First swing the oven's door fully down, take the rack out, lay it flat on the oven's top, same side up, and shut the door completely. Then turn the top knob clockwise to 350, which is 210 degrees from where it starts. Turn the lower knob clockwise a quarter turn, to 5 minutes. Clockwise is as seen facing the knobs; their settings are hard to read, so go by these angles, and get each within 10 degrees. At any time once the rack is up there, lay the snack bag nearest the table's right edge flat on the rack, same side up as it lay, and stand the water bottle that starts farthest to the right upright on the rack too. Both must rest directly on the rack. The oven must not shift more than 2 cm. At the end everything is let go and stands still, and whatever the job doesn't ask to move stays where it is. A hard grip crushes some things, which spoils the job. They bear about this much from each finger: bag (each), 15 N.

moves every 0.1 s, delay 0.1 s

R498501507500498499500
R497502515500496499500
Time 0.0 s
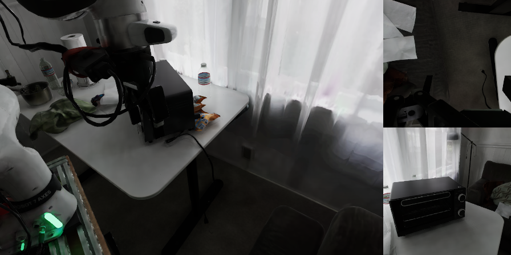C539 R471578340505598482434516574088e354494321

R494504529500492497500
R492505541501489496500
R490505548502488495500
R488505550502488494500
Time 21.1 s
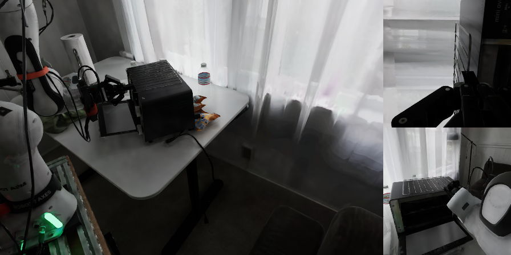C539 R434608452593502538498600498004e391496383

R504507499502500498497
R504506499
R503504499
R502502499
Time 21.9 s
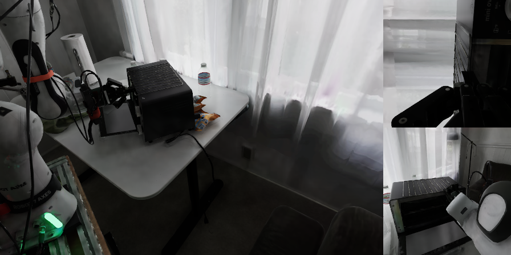C539 R435610452593500538500600500004e392499387

R501499498
hold
hold
hold
hold
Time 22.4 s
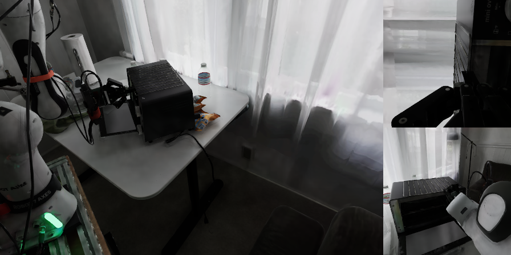C539 R435610452593500538500600500004e392499387

hold
hold
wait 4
R500499499500501500526
R499499499500501500526
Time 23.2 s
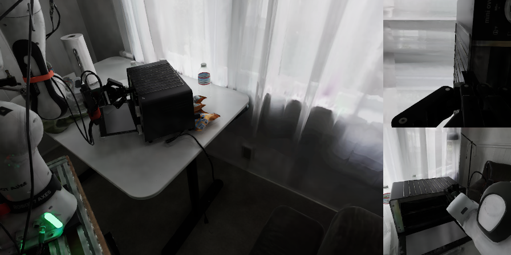C539 R435610452593500538500600500005e392499387

R500499499500501500524
R500500499500501500515
R500500499499501500506
hold
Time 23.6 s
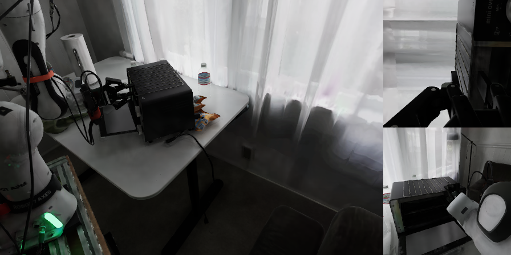C539 R435610451593499538500600500030e392499387

hold
hold
R498500501
R498500502
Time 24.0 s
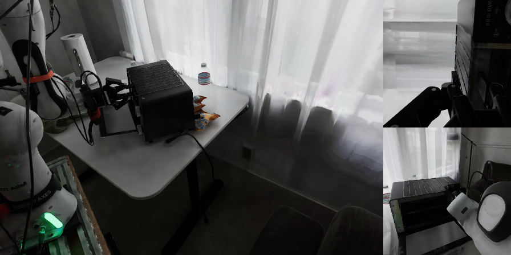C539 R435610451593500537500600500029e392499387

R498500502
R498500502
R492500499
R486500496
R474503490499499502540
R464505485498499504540
R464505483498499504540
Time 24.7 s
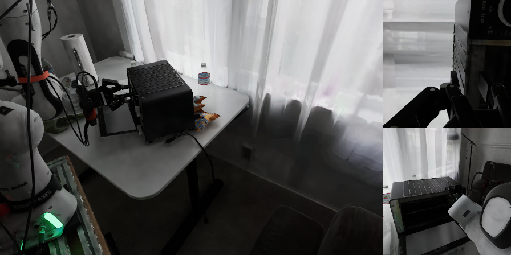C539 R430611450593502536499600499036e390499386

R465510479497499509540
R468514476495499513539
R474515477495499514530
R474514476495498515522
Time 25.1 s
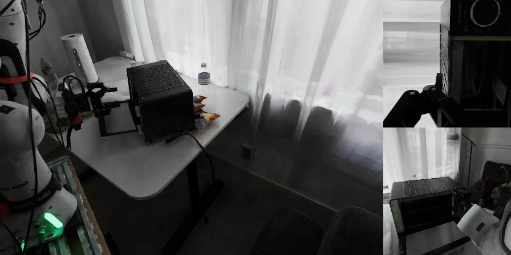C539 R419616444593512536489599495070e386497384

R473516475494498516514
R474515476494498516505
R473515476493498516500
R472516475493499517500
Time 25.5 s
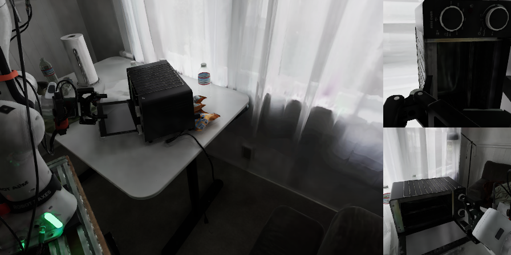C539 R408623436588531535471595488087e383493376

R475515476494499516500
R476518477494499515500
R477522476494499515500
R481522479494499514500
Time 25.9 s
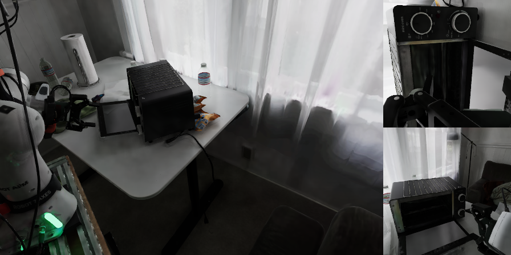C539 R398629430582548533456588482087e381490370

R490530484495499511500
R499536490497499507500
R510541497498500505500
R517547502499501504500
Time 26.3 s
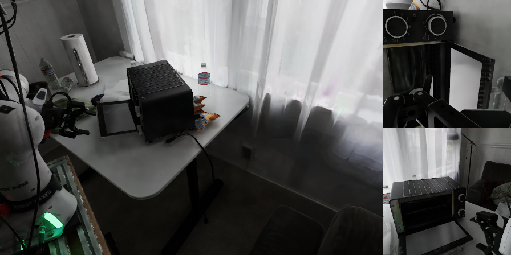C539 R395636426577555533450584478087e382491371

R526540507499502503500
R532531512499502502500
R531521513
R528514513
